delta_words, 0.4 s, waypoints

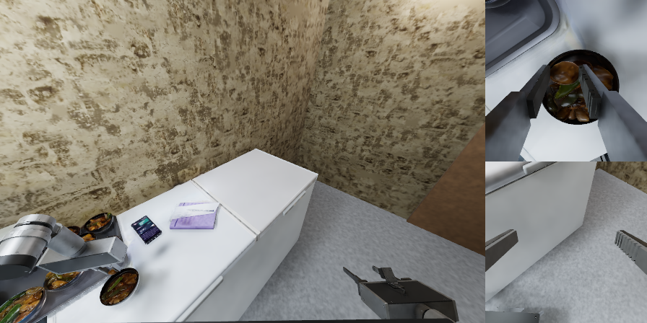R 386 576 257, -3 64 77, 100 0 4, 92. L -439 578 262, -4 98 17, 98 1 21, 27. Base. Camera 679, 0 52 86, 100 1 0

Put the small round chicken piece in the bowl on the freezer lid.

R right 0 tipaway 0 L right 50 down 16 near 30 cw 9 close 4 B500500500
